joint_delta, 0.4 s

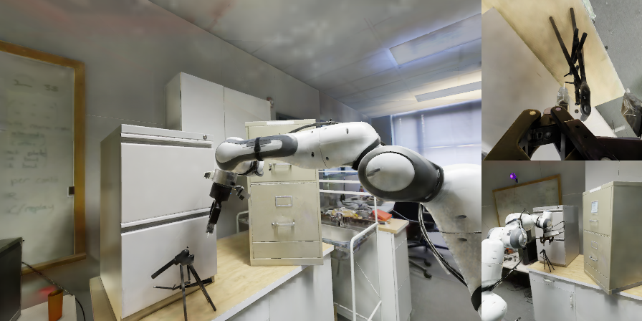R joints 3 19 12 -77 9 108 -51, 684 200 468, 16 28 -95, -88 47 -1, 53. Camera 38 527 682, 80 -60 5, -59 -80 -4

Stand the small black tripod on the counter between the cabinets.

R508547510565504477471500
